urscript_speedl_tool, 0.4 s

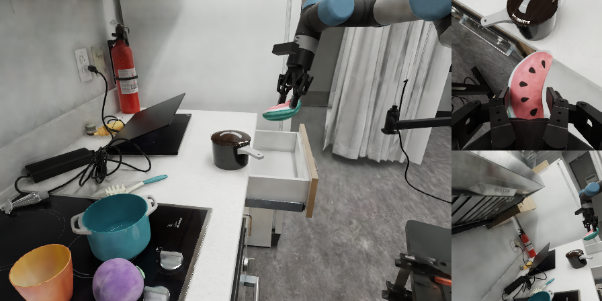R 190 265 854, -27 90 -33, -44 19 88, 48. Camera 614, 0 45 89, 100 0 0

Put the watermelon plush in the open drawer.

speedl(in_tool([-0.123, 0.078, 0.317, 0.00, -0.01, -0.02]), a=5)
rq_move(232)
